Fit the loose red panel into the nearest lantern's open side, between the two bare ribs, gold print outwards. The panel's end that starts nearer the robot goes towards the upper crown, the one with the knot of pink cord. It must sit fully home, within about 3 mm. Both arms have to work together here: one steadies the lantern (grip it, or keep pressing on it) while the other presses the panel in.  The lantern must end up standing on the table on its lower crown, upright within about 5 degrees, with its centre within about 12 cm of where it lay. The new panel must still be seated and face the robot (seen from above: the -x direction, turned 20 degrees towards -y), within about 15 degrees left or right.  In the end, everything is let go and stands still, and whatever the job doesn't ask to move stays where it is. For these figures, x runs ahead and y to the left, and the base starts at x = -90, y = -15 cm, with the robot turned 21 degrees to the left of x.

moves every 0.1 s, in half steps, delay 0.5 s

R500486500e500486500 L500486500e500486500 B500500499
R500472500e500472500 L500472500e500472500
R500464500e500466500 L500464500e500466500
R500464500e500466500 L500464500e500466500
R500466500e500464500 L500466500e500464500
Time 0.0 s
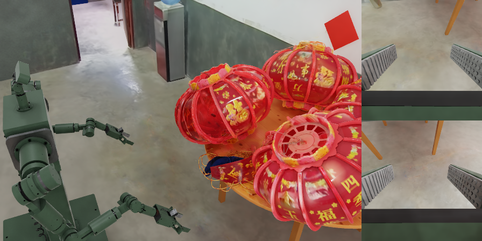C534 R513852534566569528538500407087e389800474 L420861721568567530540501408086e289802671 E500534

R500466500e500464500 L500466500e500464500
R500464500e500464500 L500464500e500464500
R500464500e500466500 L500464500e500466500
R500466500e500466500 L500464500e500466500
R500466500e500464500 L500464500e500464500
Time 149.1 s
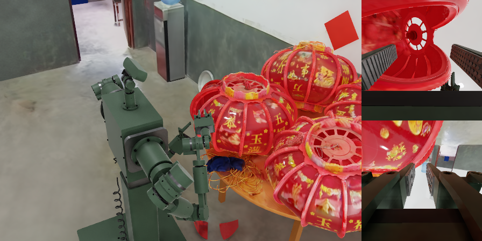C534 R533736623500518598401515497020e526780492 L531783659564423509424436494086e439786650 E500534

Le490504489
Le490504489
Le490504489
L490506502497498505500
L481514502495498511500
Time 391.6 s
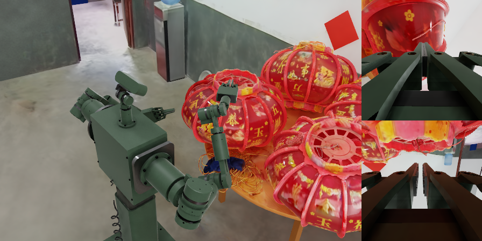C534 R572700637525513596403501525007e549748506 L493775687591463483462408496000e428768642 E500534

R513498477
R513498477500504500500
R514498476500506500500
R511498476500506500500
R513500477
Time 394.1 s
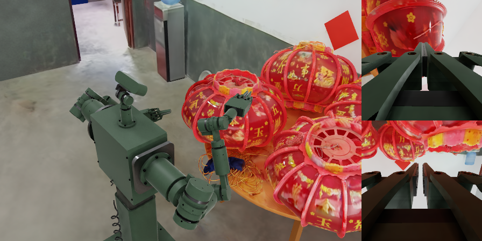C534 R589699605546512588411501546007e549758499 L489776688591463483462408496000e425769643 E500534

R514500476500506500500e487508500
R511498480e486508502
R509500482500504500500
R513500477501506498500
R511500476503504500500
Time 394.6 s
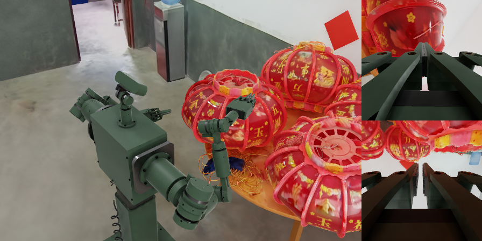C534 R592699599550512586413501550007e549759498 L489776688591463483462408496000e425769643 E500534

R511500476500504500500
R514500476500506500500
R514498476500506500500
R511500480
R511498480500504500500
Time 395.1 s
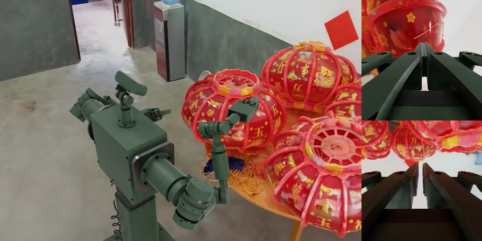C534 R595699593553511584416501554007e548761498 L489776688591463483462408496000e425769643 E500534

R511500476e492506501
R511500476502504501500e490508500
R513500477502506501500
R513502477
R511502476500504500500
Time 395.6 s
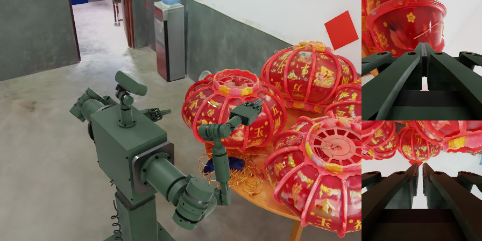C534 R599699587557511581418501558007e549762496 L489776688591463483462408496000e425769643 E500534

R511500476500506500500
R513500477501504498500
R513502477500504500500
R513502474500506500500
R513498474
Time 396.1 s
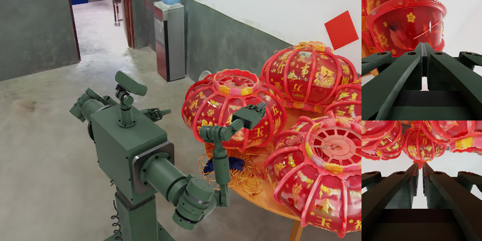C534 R603699579561511578421501561007e548763495 L489776688591463483462408496000e425769643 E500534

R513502477500504500500
R513502477500506500500e493502502
R511502476e493504502
R511502476500504500500
R513502477500506500500
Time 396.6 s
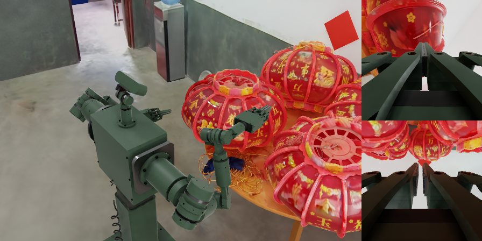C534 R606700573564510576423501564007e549764494 L489776688591463483462408496000e425769643 E500534

R513502477500504500500
R511500476500504500500
R511500476500506500500
R514502476
R514502476500504500500
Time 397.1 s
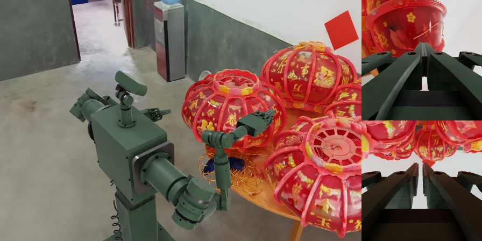C534 R609700567568510573427501568007e549765493 L489776688591463483462408496000e425769643 E500534

R513502474500506500500
R511502476
R511502476500504500500
R511502476500506500500
R513502477500506500500
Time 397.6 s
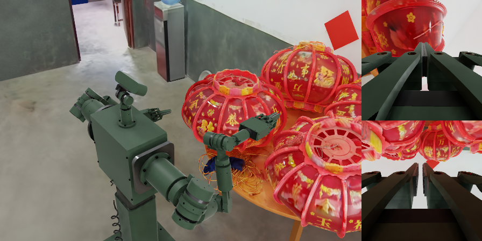C534 R613701560571510570430501571007e550766491 L489776688591463483462408496000e425769643 E500534

R513502477
R511500476501504498500
R513500474501506498500
R513504477
R513502477500504500500
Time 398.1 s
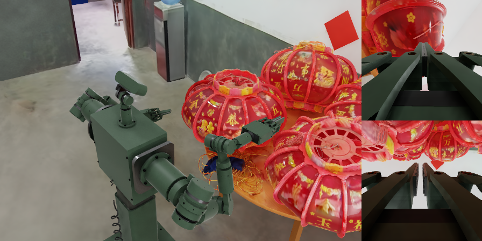C534 R616702552574510566433501574007e551767489 L489776688591463483462408496000e425769643 E500534

R513502474500506500500
R513502474502504501500
R511502476500504500500
R511502476500506500500
R513502477
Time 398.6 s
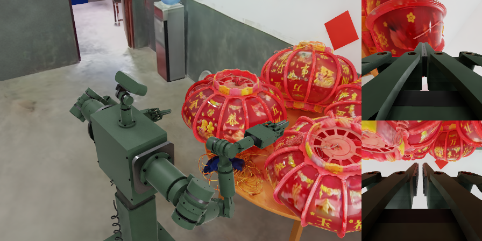C534 R620702546577510563436501577007e552768487 L489776688591463483462408496000e425769643 E500534

R513500477500504500500
R513500474500506500500
R513502474
R513502474500504500500
R513502474500506500500
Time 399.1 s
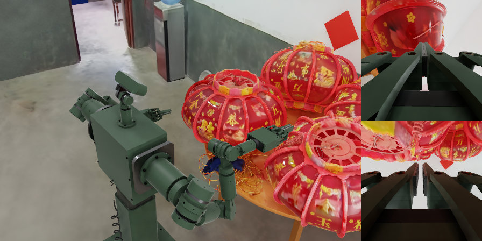C534 R623703540579510560439500580007e553769485 L489776688591463483462408496000e425769643 E500534

R513502477500506500500
R513502477
R511500476500504500500
R513500474501506498500
R511502476
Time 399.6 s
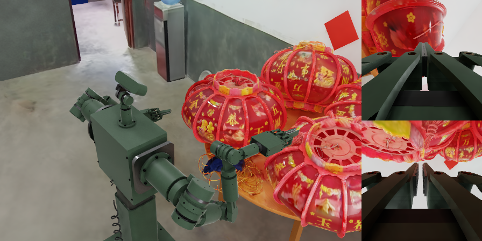C534 R627704532582510556444500583007e555770482 L489776688591463483462408496000e425769643 E500534

R511504476500504500500
R514502476500506500500
R517504478500506500500
R518504481
R519506482500504500500
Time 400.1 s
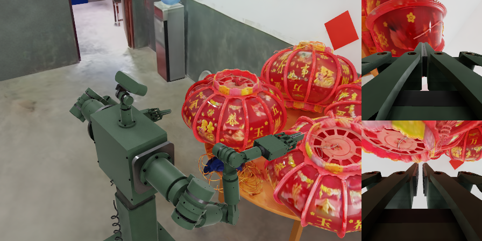C534 R630704526584509553447500585007e555771480 L489776688591463483462408496000e425769643 E500534

R522506482500506500500e494504498
R513504490e495502503
R511506499
R519508502
R522508502
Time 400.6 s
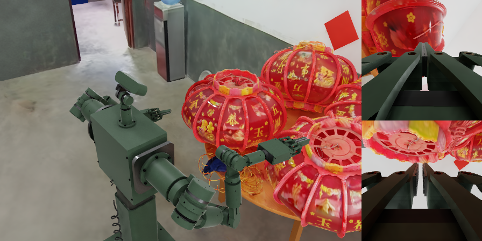C534 R635705520587509548451500587007e556772477 L489776688591463483462408496000e425769643 E500534

R513504500
R510504503
R512506507
R512506507
R512506504
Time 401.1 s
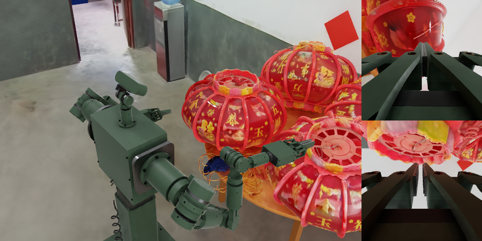C534 R639707519587509548452500588007e555774476 L489776688591463483462408496000e425769643 E500534

R510504503
R509504505
R508502503
R506502502
R506502505
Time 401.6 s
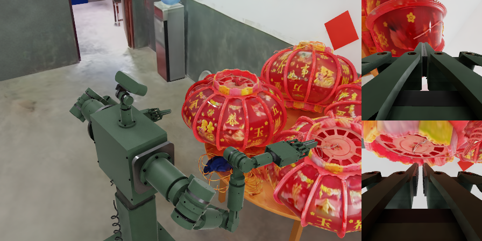C534 R642708521587509548452500588007e555774475 L489776688591463483462408496000e425769643 E500534

R506504505
R506504502
R506502502
R506502502
R504500501
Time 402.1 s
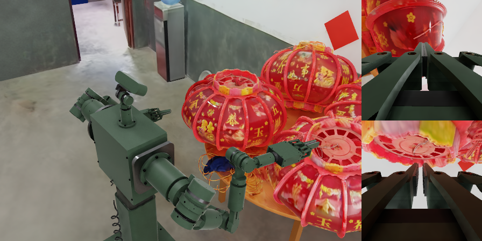C534 R645709522587509548452500588007e554775474 L489776688591463483462408496000e425769643 E500534

R503500502
R503500502
R504502501
R504502501
R503502502
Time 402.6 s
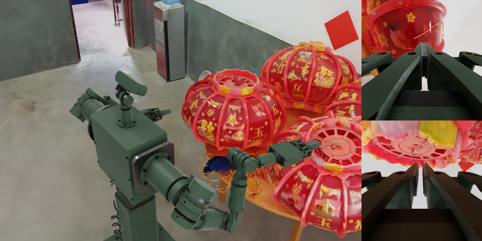C534 R646710523587509548452500588007e554775474 L489776688591463483462408496000e425769643 E500534

R503500502
R503500502
R503500502
R504502501
hold
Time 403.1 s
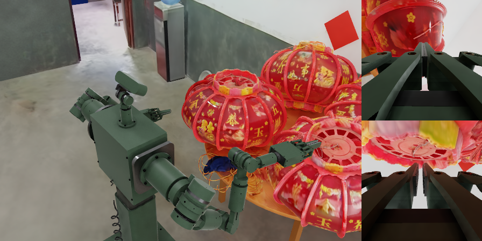C534 R647711523587509548452500588007e554775474 L489776688591463483462408496000e425769643 E500534

hold
hold
hold
hold
R502502501497502508500
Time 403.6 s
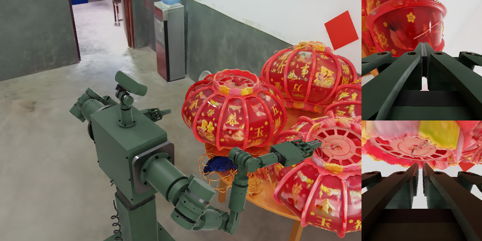C534 R648711524587509548452500588007e555774475 L489776688591463483462408496000e425769643 E500534

R502506501492502517500
R500500503492500517500
R502500501492498514500
R500502500490498515500
R500502500490500515500
R502500501492500514500
R502502501492500517500
R500502500492500517500
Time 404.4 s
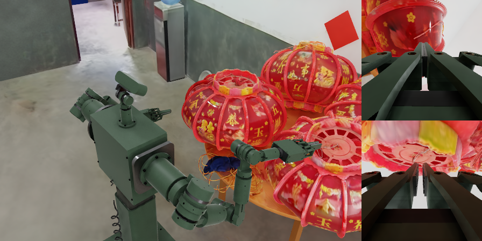C534 R648713524585524546452500588007e562766480 L489776688591463483462408496000e425769643 E500534

R500500500490500515500
R499502502494500511500e521472499
R499504502e511492489
R497510500
R496512502
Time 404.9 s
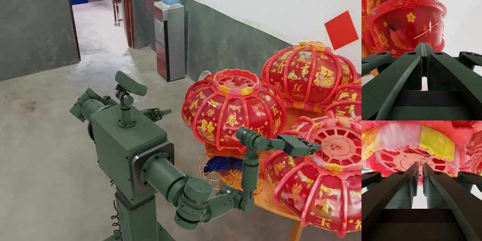C534 R648716524579543543453500588007e570754485 L489776688591463483462408497000e425769643 E500534

R492510504
R488510506
R485508509500500497500
R483506509501500496500
R480508509
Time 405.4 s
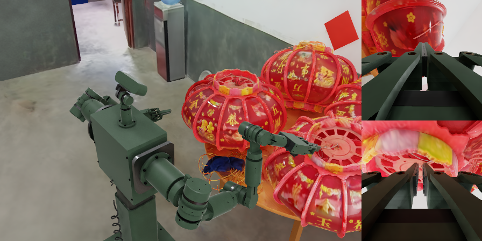C534 R647718524578546542452500588007e572751485 L489776688591463483462408496000e425769643 E500534

R481508511501500498500e493514492
R481506511502500497500e493518489
R481506508
R489504504
R491504505500500497500
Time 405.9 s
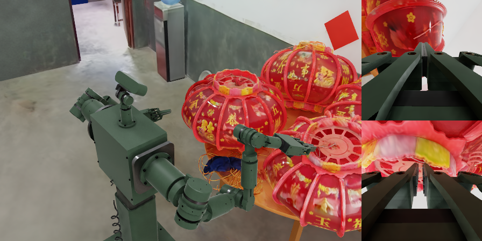C534 R643719527579544543453500588007e569755485 L489776688591463483462408496000e425769643 E500534

R487504507
R487504507501500498500
R489504507
R489504507501500498500
R491502505
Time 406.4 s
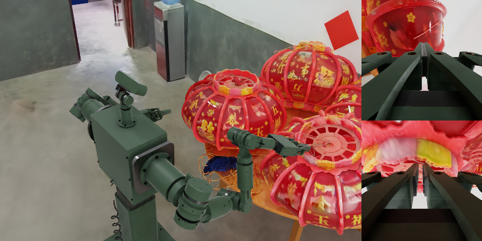C534 R639721529580542543453500588007e567758485 L489776688591463483462408496000e425769643 E500534

R492504504
R492504504501500498500
R492502504
R493504505
R493504505500500497500
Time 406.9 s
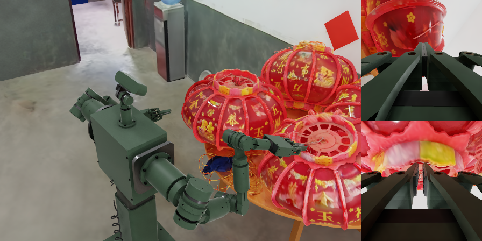C534 R636721530581540543453500588007e564760485 L489776688591463483462408496000e425769643 E500534

R495502503
R495504503
R496502502
R496502502
R496502502
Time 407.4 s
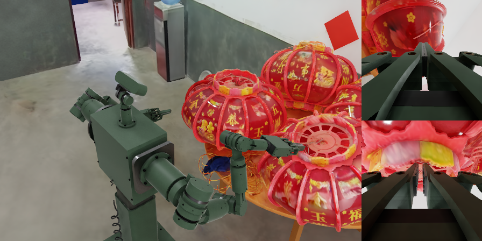C534 R634722531582538543453500588007e563762484 L489776688591463483462408496000e425769643 E500534

R496502502
R496502502
R496502502
R496502502501500498500
R495502503
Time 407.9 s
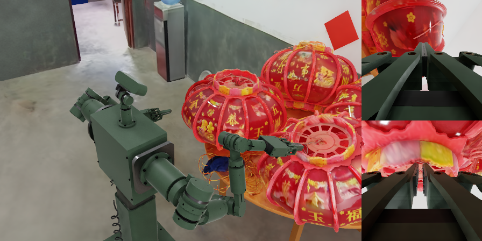C534 R633722532582538543453500588007e562763484 L489776688591463483462408497000e425769643 E500534

R495504503
R496504502
R496502502
hold
hold
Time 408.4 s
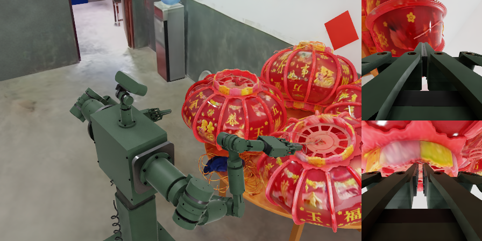C534 R632723532582537544453500588007e561764484 L490776687591463483462408497000e425769643 E500534

hold
hold
R502502501496500505500
R503502500495500509500
R502500501494498511500
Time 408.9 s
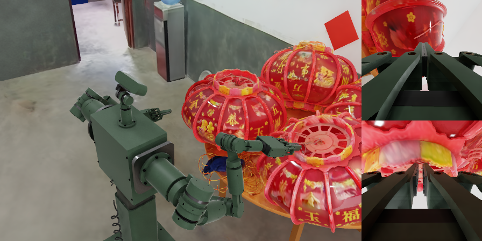C534 R632723533582537544453500588007e561763485 L490776687591463483462408497000e425769643 E500534

R503500502493498512500
R503498502493500512500
R503498502493500512500
R503498502493500512500
R502500501493500512500
R502498501494500511500
R503498502493500512500
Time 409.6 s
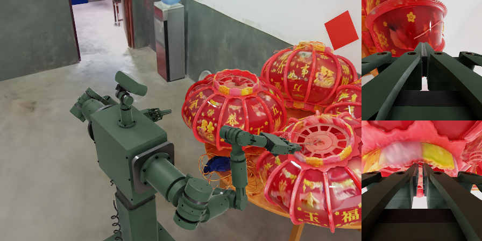C534 R632724533577549541453500588007e564756489 L490776687591463483462408497000e426769643 E500534

R503500502493500512500
R502498501493500512500
R503498500494500513500
R503496500494500513500 L498496499
R503496500497500508500
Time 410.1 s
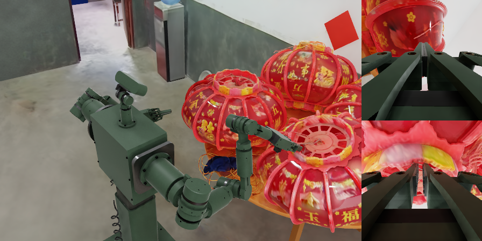C534 R633725533570561537453500588007e568746493 L490776687591463483462408497000e425769644 E500534

R500496500 L498506499
R500498500 L501512498
L501512498
L500508500
L500504500
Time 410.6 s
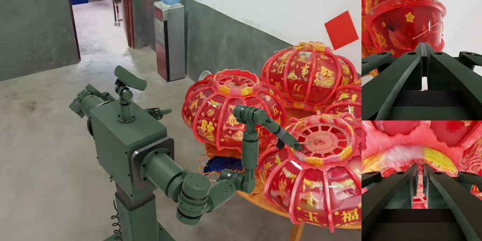C534 R634725533563570534453499588007e570738493 L490775687591463483462408497000e421765645 E500534

hold
hold
hold
hold
R490502503
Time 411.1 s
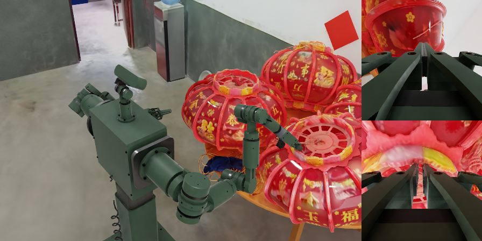C534 R634725533563570534453499588007e571737492 L490776687591463483462408497000e420765645 E500534

R480508502500500497500
R478510505
R478510505502500497500
R478510505
R478512505501500498500
R478510505502500497500
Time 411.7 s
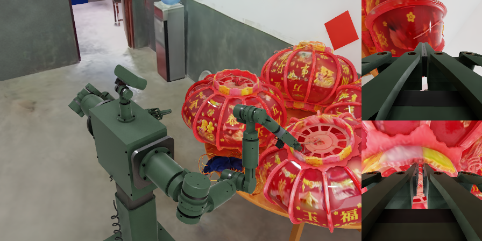C534 R631726534564569534453500588007e570738492 L490776687591463483462408497000e420765645 E500534

R481510505
R488506503
R488504503500500497500
R486506504
R486508504
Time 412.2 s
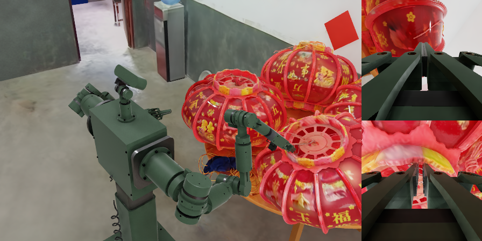C534 R625729535566566535453500588007e565743493 L490776687591463483462408497000e420765645 E500534

R488506503501500498500
R489504504
R489506504
R490504503501500498500
R490504503
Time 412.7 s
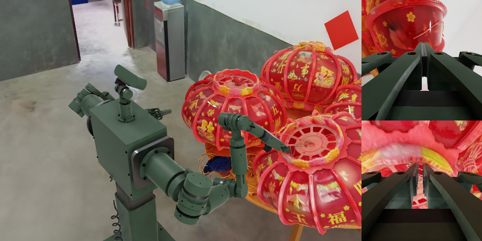C534 R622730536567566535453500588007e563746493 L490776687591463483462408497000e420765645 E500534

R493504502
R493504502
R493502502501500498500
R493502502
R496502502e487506507
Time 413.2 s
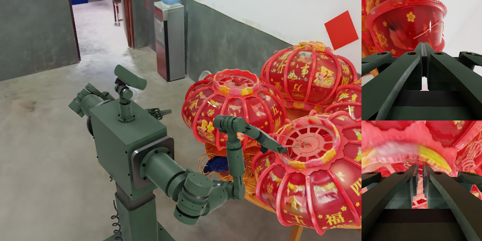C534 R619732537568564536453500588007e561749493 L490776687591463483462408497000e420765645 E500534

R497502500e487504507
R496502502
R496502502
R496502502
R496502502
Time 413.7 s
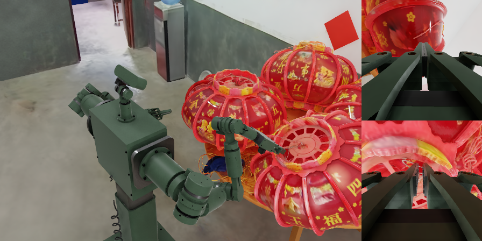C534 R617732537568563536453500588007e559750493 L490776687591463483462408497000e420765645 E500534

R497502500501500498500
R497500500
R496502502
R496502502
R496502502
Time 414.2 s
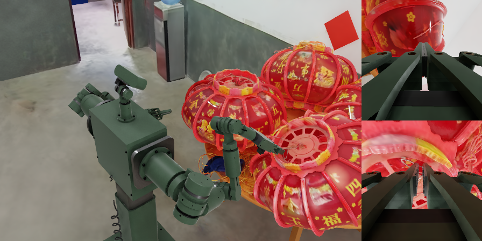C534 R616733538568563536453500588007e557751494 L490776687591463483462408497000e420765645 E500534

R496502502
R497502500
R497500500e489504504
Re489504504
hold
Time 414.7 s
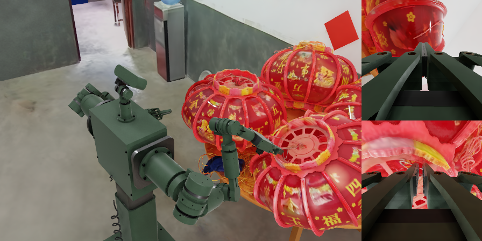C534 R615734538569563537453500588007e556752494 L490776687591463483462408497000e420765645 E500534

hold
hold
R494488498
R490478497
R488474499
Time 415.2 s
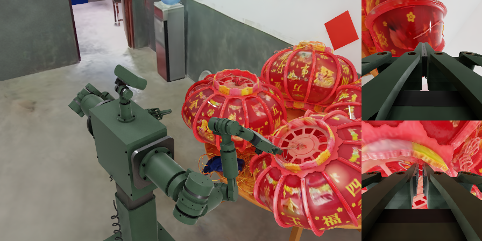C534 R615734538569563537453500588007e555752495 L490776687591463483462408497000e420765645 E500534

R493484499
R492484501
R488478499
R488474499
R493482499
R493484499e489488514
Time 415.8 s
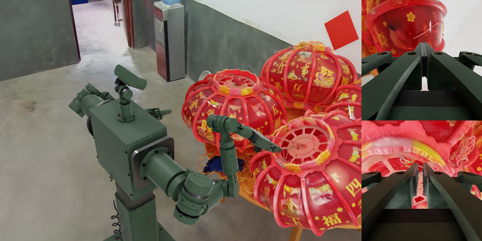C534 R613730538569563537453500588007e556748497 L490776687591463483462408497000e420765645 E500534

R488478499e488482519
R486474502
R492484501
R497494500
hold
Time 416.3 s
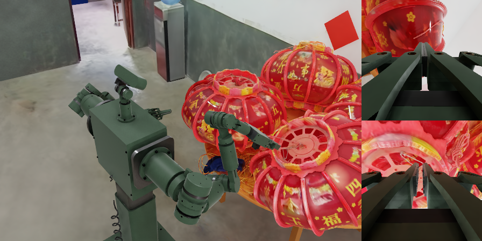C534 R610724537569563536453500588007e556743500 L490776687591463483462408497000e420765645 E500534

hold
hold
B495500499
B490500499
B485500500
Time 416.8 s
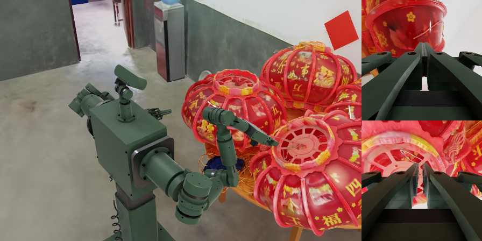C534 R608722537569563537453500588007e555741502 L490776687591463483462408497000e419765644 E500534

B482500500
B481500500
B481500500
B481499500
B481499500
B480499500
B480499500
B480500500
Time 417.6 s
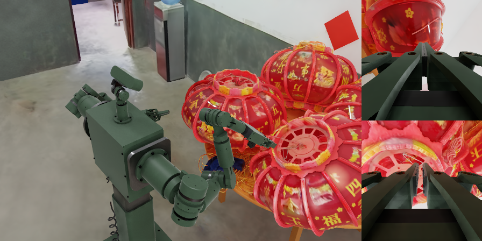C534 R604722534569563537453500588007e551741500 L486776684591463483462408497000e416765642 E500534

B481500500
B481500500
B481499500
B481499500
B481499500
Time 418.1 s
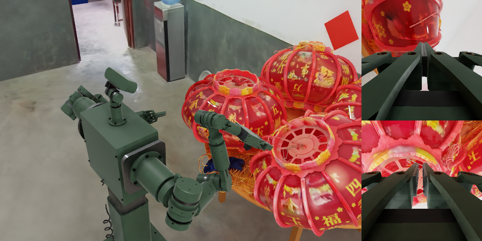C534 R599722530569563537453500588007e547741496 L481776680591463483462408497000e411765638 E500534

B481499500
B481501500
B481502500
B481503500
B482504500
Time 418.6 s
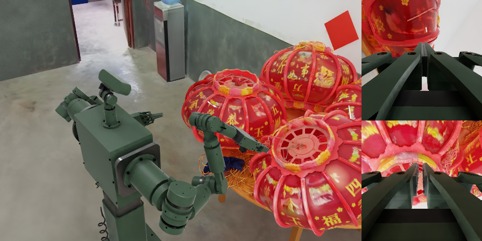C534 R594722526569563537453500588007e541741492 L476776676591463483462408497000e405765634 E500534

B482504500
B482504500
B482504500
B482504500
B482504500
